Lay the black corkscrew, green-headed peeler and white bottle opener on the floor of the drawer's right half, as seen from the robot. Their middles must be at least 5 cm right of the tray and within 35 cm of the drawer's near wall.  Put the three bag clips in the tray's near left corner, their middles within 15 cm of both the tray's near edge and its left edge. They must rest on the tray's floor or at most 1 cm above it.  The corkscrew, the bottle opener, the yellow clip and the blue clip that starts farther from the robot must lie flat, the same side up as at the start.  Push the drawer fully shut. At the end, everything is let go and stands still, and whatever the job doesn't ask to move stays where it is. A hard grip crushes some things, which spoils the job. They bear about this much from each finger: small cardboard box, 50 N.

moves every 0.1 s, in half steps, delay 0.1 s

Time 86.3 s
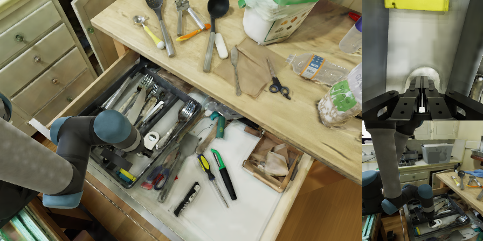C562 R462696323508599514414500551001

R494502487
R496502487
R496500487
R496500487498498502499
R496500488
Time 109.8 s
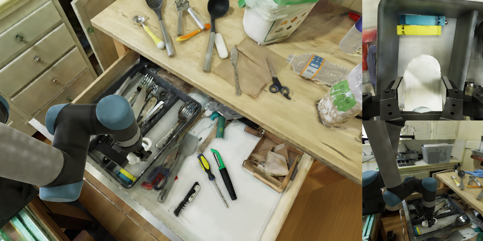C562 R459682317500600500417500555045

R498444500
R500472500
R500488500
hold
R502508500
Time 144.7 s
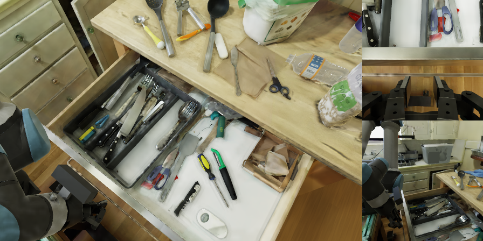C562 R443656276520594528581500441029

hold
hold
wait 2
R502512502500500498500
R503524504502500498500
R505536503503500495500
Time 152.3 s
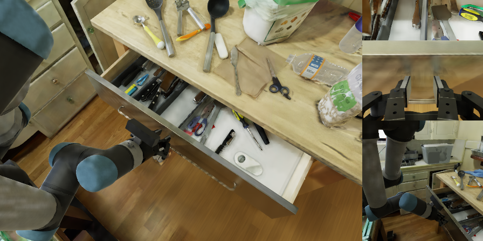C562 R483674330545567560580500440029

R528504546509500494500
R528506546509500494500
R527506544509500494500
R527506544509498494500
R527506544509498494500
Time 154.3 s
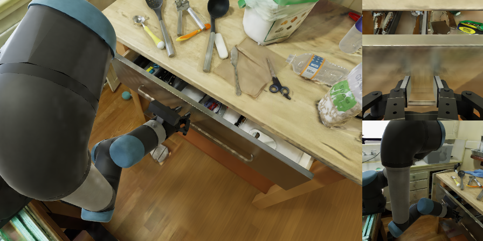C562 R500676353551553568580500440029

R525506542505500495500
R523506541506500497500
R520506537506498497500
R518506534506498497500
R517506530
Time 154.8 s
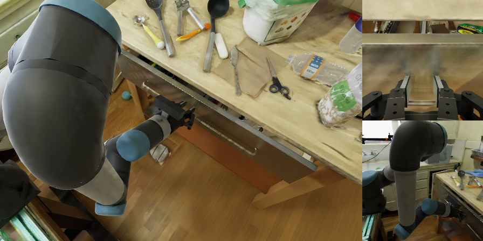C562 R504676358552550570580500440029

R515506528
R512506526504500499500
R512504524
R510504523504500499500
R509504521
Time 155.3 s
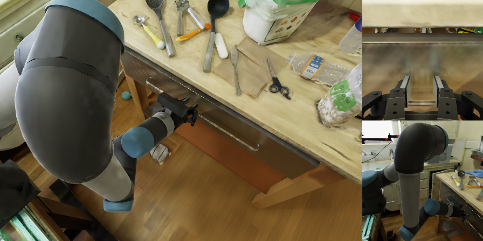C562 R506676361552548570580500440029

R507504519
R507506517504498497500
R505506515
R505506515
R504504513
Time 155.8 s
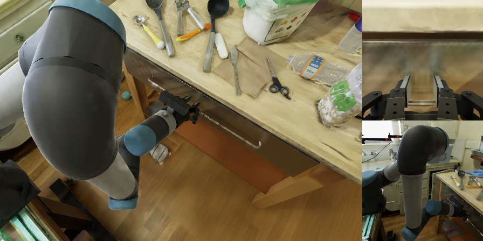C562 R508676363553546571580500440029

R502504514
R502504514
R502504512
R502504512
R502504512
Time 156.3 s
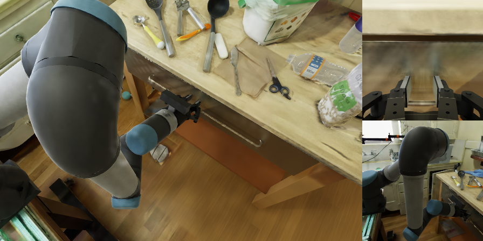C562 R509676364553546571580500440029

R502504512502500500500
R502504512
R502504512
R502504512
R502504512
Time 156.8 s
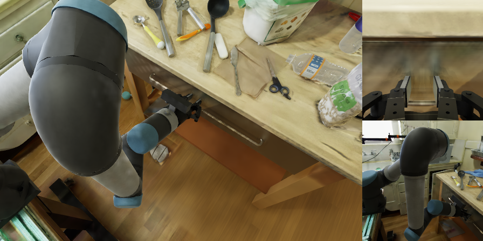C562 R509676365553545571580500440029

R502504510
R499504508
R499504508
R497504507
R497504507
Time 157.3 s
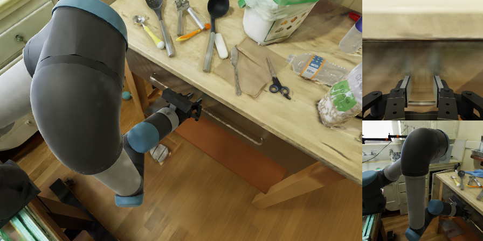C562 R510677367553545572580500440029

R497504505
R499504504
R498504502
R498504502
R498502502
R498502502
R501500504
R501500504
R503500504
R503500504
R503500504
R503500504
R503500504
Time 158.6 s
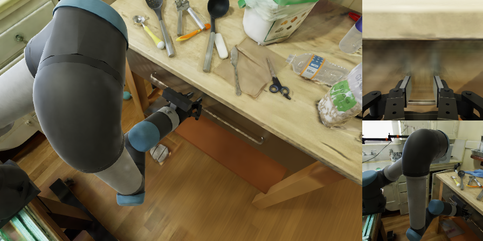C562 R510677367553545572580500440029

R503500504
R503500504
R503500504
R503500504
R503500504
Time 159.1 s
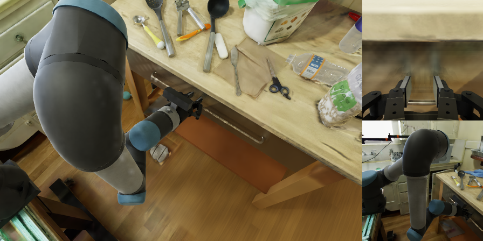C562 R510677368553545572580500440029

R503500504
R503500504
R503500504
R503500504
R503500504
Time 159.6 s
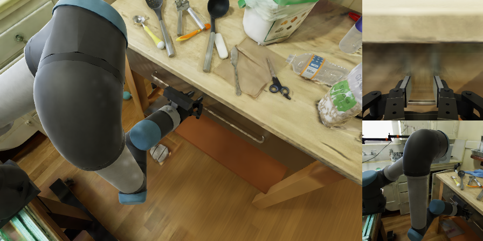C562 R511677368553545572580500440029

R503500504
R503500504
R503500504
R503500504
R503500504
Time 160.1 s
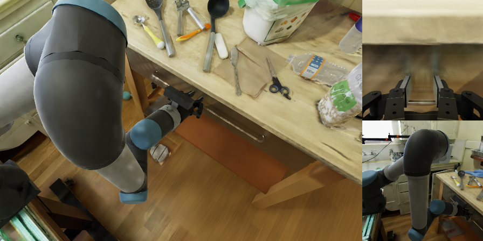C562 R511677369553545572580500440029

R503500504
R503500504
R503500504
R503500504
R503500504
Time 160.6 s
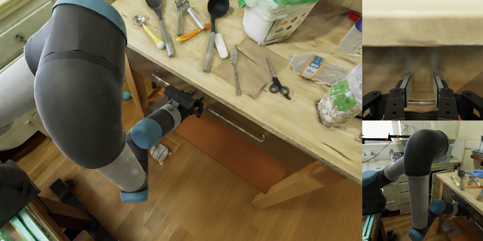C562 R511677369553545572580500440029

R503500504
R503500504
hold
R500500500
hold
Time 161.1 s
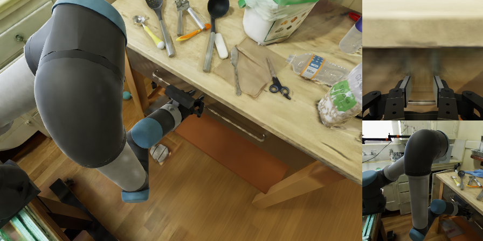C562 R511677370553545572580500441029

R498500498
R497498496
R497498496
R497498496
R497498496
R499498496
R499496496
R501496496
R502496498
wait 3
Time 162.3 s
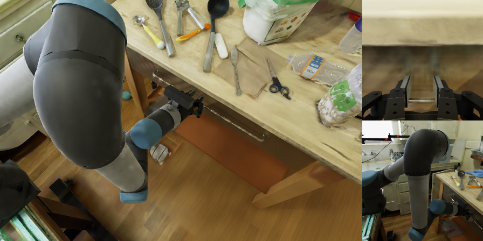C562 R511676369553545572580500440029

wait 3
R482470477500500500540
R464438453500500500540
R446408430500500500540
R435388413500500500540
R428376406500500500540
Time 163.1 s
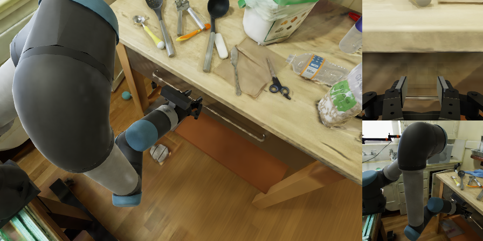C562 R507669363553545572580500440052

R425372403500500500533
R441402425500500500519
R459432448500500500516
R475462472500500500511
R488482486
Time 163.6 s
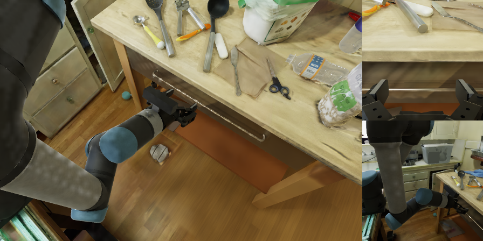C562 R499654352553545572580500440085

R493492495
R495498497
hold
hold
hold
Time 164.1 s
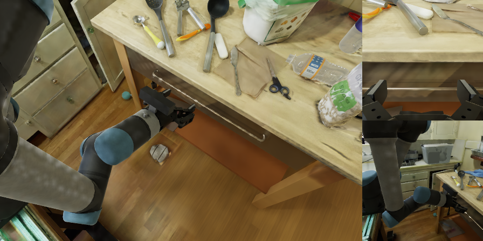C562 R498653351553545572580500440085

hold
hold
hold
hold
hold
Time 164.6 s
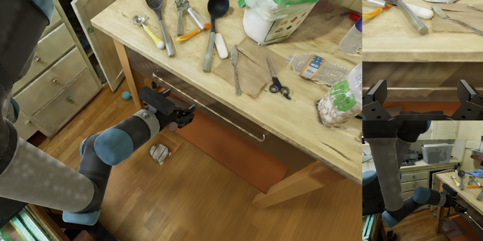C562 R498653351553545572580500440085

hold
hold
hold
hold
hold
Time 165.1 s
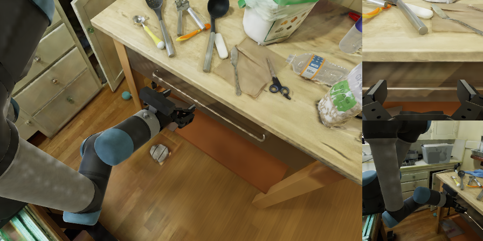C562 R498653351553545572580500440085

hold
hold
hold
hold
hold
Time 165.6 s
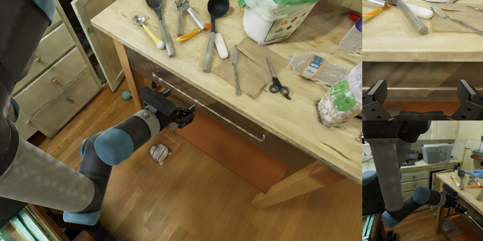C562 R498653351553545572580500440085

done
